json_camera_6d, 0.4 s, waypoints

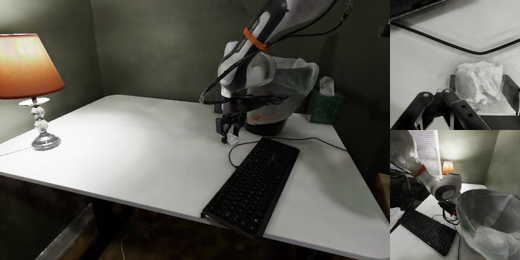R 131 33 882, -1 90 43, -77 26 -58, 60. Camera 420, 1 -90 -43
{"arm": {"position": [0.131, 0.033, 0.882], "rotation": [0.635, 0.338, -0.695, -0.773, 0.261, -0.579], "gripper": 0.060}}

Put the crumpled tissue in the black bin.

{"arm": {"position": [0.132, 0.021, 0.875], "rotation": [0.635, 0.335, -0.696, -0.773, 0.261, -0.578], "gripper": 0.019}}
